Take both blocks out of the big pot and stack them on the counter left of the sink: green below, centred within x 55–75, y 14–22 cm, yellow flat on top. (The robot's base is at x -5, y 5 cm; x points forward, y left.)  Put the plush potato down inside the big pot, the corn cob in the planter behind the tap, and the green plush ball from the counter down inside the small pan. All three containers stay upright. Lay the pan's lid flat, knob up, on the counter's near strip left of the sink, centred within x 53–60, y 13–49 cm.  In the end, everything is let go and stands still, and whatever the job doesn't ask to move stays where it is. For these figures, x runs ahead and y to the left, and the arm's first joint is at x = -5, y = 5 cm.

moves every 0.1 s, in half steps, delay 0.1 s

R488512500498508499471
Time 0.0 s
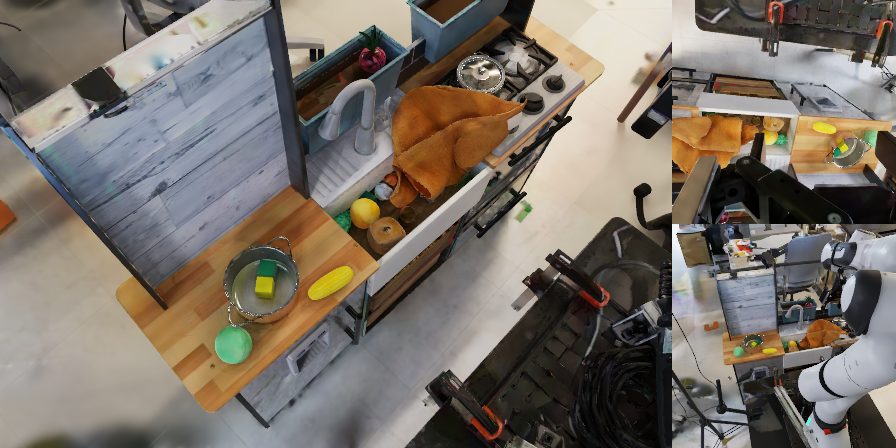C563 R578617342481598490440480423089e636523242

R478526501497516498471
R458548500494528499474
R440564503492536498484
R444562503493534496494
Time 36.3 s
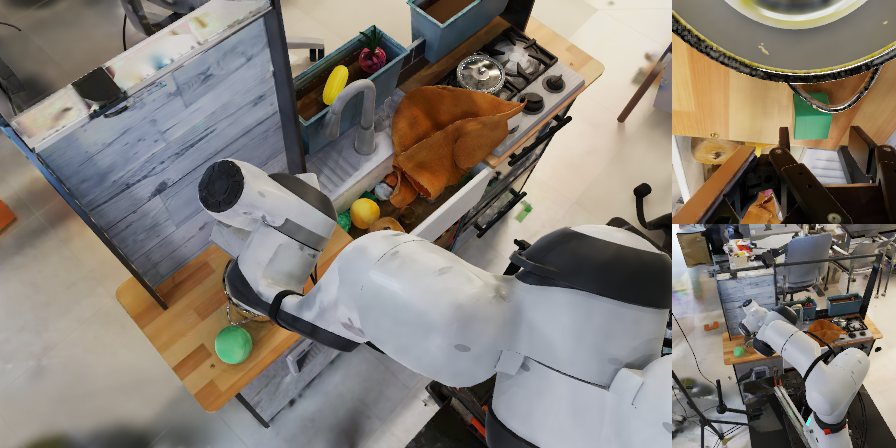C563 R479726369523592532420499561053e543610278

R483428436476472504500
R477442418471462506500
R474450412469458509500
R472454408470458510500
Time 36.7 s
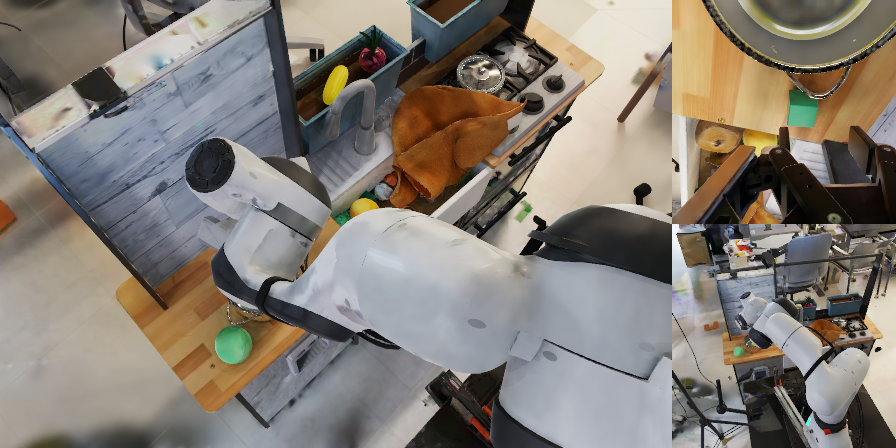C563 R474716362519595526414503551053e543599276

R471454405472458511500
R476460417478466510500
R475460422477464511500
R476462424475462510500
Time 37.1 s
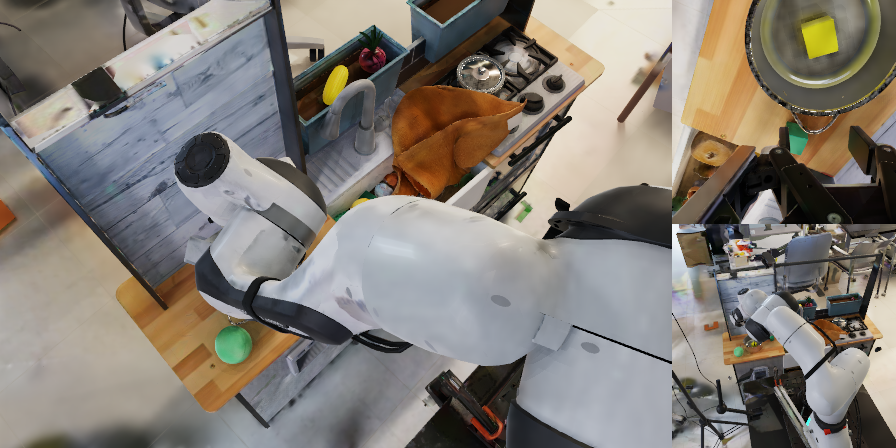C563 R468711351512598517406506534053e543590275

R486472442479470511500
R490476452478468512500
R492482455476464513500
R491496457478468512500
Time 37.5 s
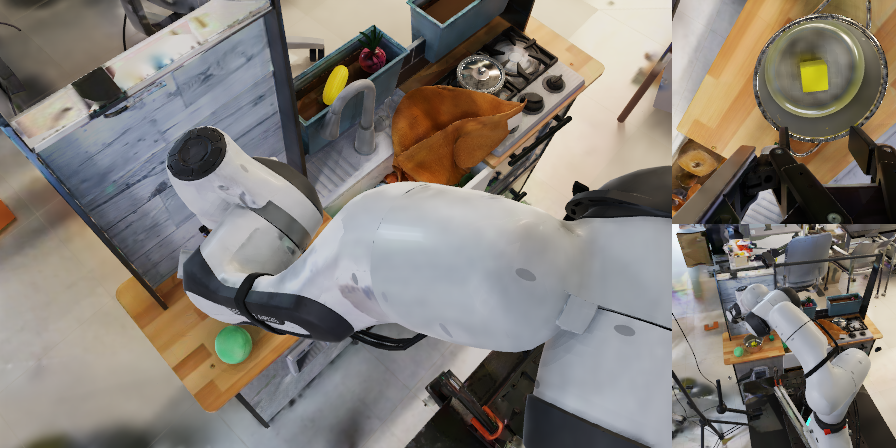C563 R464707343507599509402505518053e544585276

R492506463483474513500
R495508469487482511500
R497514477492488509500
R499516486496492507500
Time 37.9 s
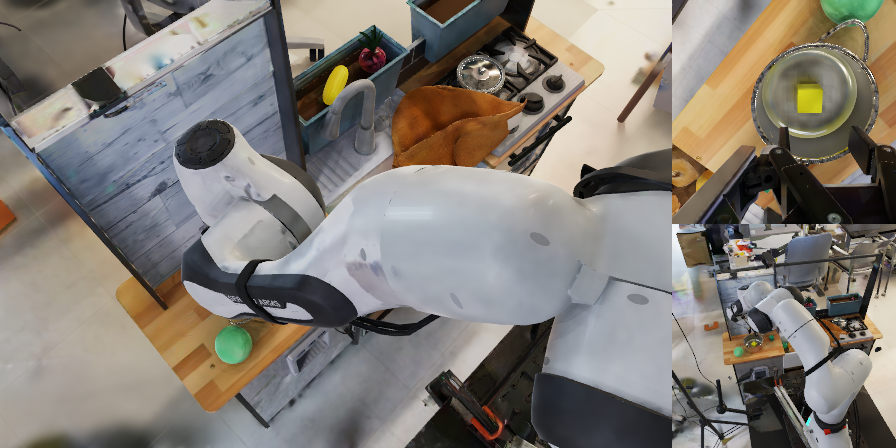C563 R462708338503600501400503507053e545583278

R501518491499496506500
R501522494499496506500
R500526496499498506500
R501530498499498506500
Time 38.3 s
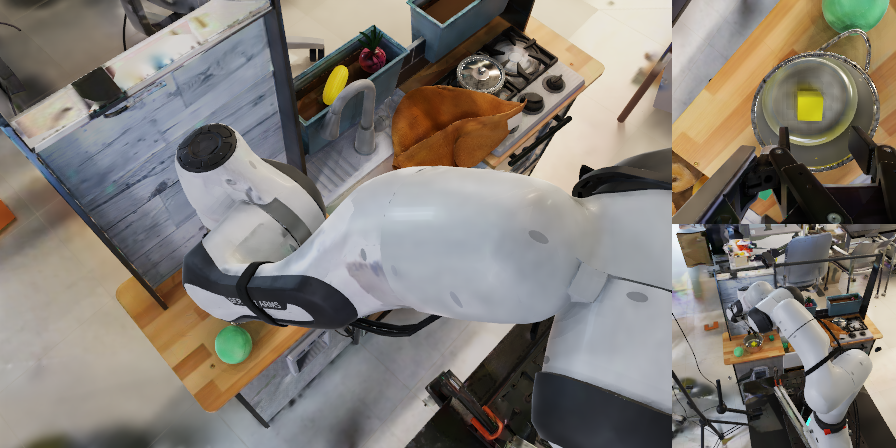C563 R463709337503600500400503505053e546584278

R500526500500498507500
R497520501500498507500
R494514501500496507500
R496508500499496506500
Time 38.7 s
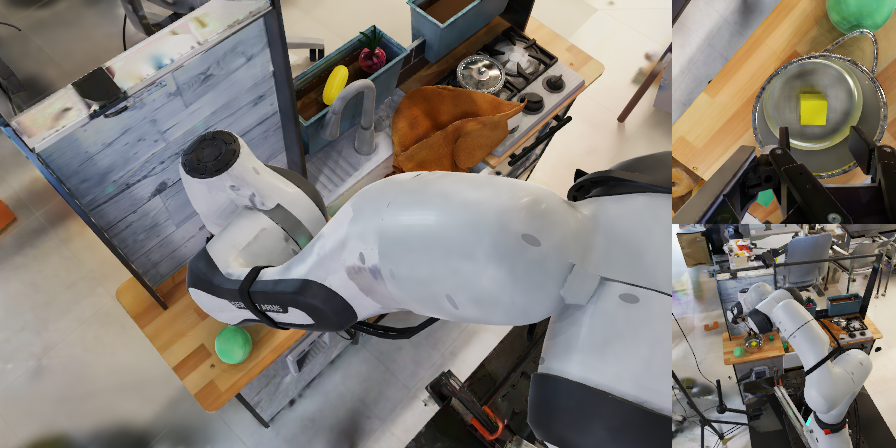C563 R463712337503600500400503505053e545585279

R494508501499498506500
R494508501499498506500
R497508501500498504500
R500506500
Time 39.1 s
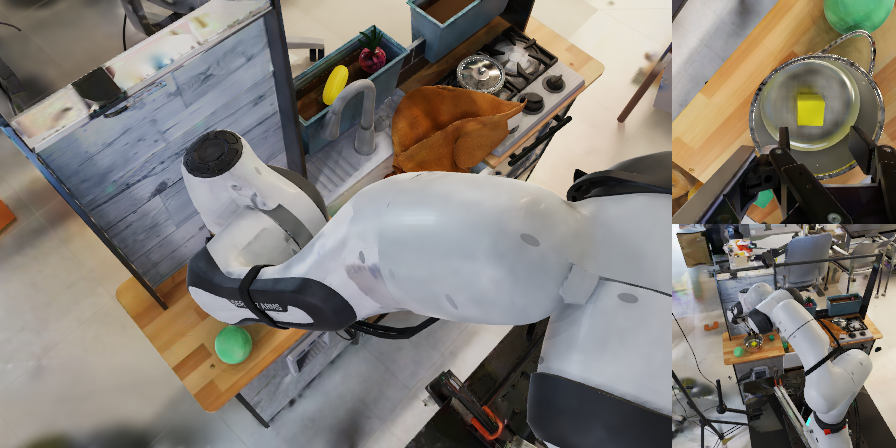C563 R462712337502600500400502505053e545585279

R501504498
hold
hold
hold
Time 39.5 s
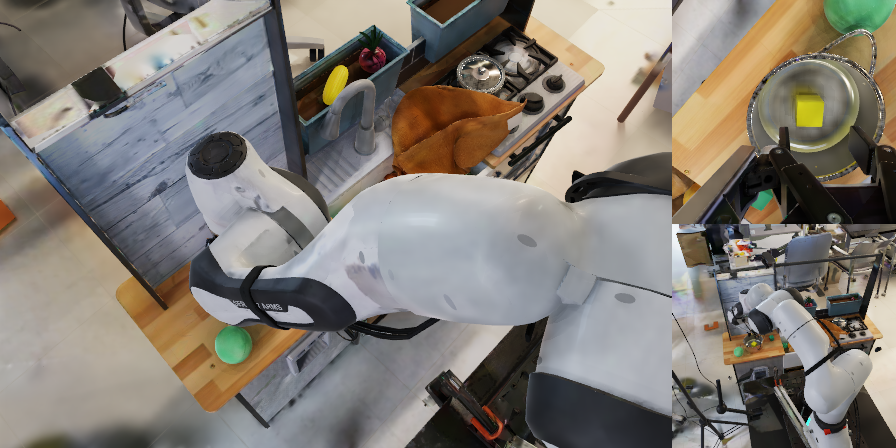C563 R462713337501600500400501504053e545586279

hold
R502504501
R502510501
R500516500500502500500
R499520502
R498522503500504500500
R497524505
R493524507502506501500
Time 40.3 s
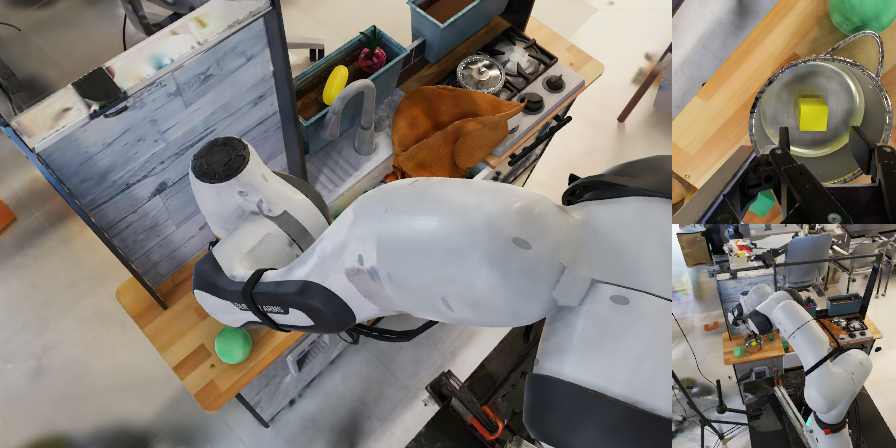C563 R463715337501600499400501505053e545587279

R490522508
R489522507
R488522509
R486522508
